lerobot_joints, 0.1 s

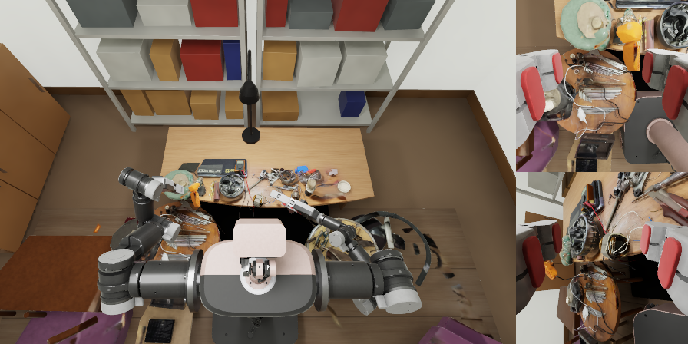R joints -109 82 -121 106 28 -30 -144, 458 -119 141, 57 66 -49, -9 -54 -84, 106. L joints -125 -97 112 -127 -3 146 -25, 423 405 312, 30 -1 -96, -4 -100 0, 105. Camera -88 9 1494, 46 -1 -89, 0 -100 1
{"right_j1.pos": -108.6, "right_j2.pos": 81.5, "right_j3.pos": -121.5, "right_j4.pos": 106.1, "right_j5.pos": 28.5, "right_j6.pos": -29.9, "right_j7.pos": -143.8, "right_grip.pos": 100, "left_j1.pos": -125.3, "left_j2.pos": -96.9, "left_j3.pos": 111.8, "left_j4.pos": -126.8, "left_j5.pos": -2.7, "left_j6.pos": 145.9, "left_j7.pos": -24.8, "left_grip.pos": 99}

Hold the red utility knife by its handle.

{"right_j1.pos": -114.4, "right_j2.pos": 80.4, "right_j3.pos": -122.2, "right_j4.pos": 104.0, "right_j5.pos": 31.4, "right_j6.pos": -18.4, "right_j7.pos": -142.6, "right_grip.pos": 100, "left_j1.pos": -125.3, "left_j2.pos": -96.9, "left_j3.pos": 111.8, "left_j4.pos": -126.8, "left_j5.pos": -2.7, "left_j6.pos": 145.9, "left_j7.pos": -24.8, "left_grip.pos": 100}
